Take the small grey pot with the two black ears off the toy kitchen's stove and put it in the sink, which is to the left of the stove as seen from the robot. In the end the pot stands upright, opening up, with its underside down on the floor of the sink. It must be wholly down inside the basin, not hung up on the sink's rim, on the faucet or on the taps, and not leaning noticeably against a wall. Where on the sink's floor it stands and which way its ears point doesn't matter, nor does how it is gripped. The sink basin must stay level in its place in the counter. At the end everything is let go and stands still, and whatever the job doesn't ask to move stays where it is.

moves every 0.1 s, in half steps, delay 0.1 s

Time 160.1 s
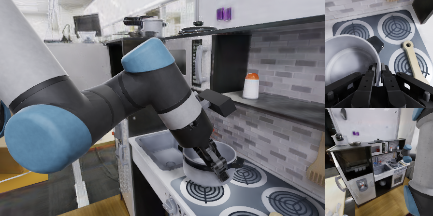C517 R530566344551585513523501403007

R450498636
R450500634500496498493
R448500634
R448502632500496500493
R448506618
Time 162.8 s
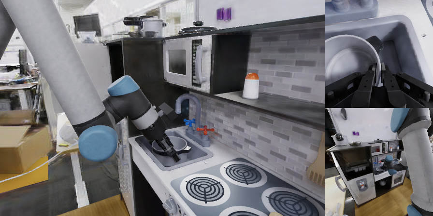C517 R509587398551584516528501404007

R496528498
R496518500
R498512500
R498506500
R498506500
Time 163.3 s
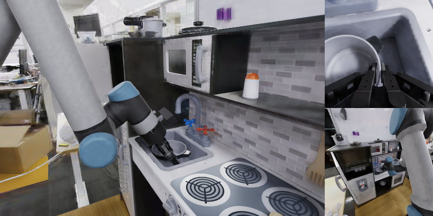C517 R509590398551585516528501404007

R498506500
R498506500
R498504500
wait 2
R498502498500500500521
R498502498500500500521
R498502500500500500521
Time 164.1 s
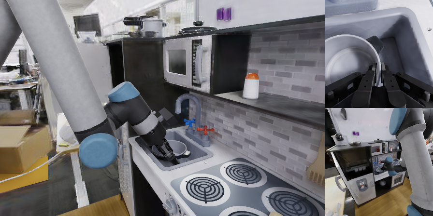C517 R509591398551585516528501404007

R498500500500500500511
R498480500
R500460500
R494418496
R488392494
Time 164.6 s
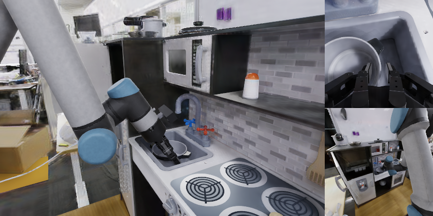C517 R509587398551585516529501404028

R471376483
R459382477
R453406472
R457426477
R474462485
